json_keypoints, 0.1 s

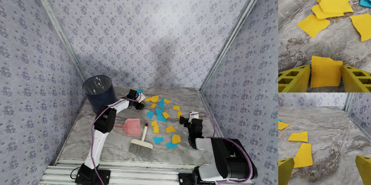R 375 -345 76, 90 -22 -39, -20 -98 7, 93. L 538 27 13, 40 -53 -75, -79 -61 0, 46. Camera -65 9 831, 68 4 -73, 4 -100 -2
{"right": {"points": [267.8, -318.5, 121.8, 387.0, -289.4, 71.5, 363.9, -399.7, 79.6]}, "left": {"points": [489.8, 90.6, 102.5, 512.2, 7.3, 12.9, 564.3, 47.3, 12.8]}}

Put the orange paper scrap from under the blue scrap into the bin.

{"right": {"points": [267.8, -318.5, 121.7, 387.0, -289.4, 71.5, 363.9, -399.7, 79.7]}, "left": {"points": [486.1, 94.3, 138.3, 508.6, 12.6, 47.8, 557.4, 50.3, 47.0]}}
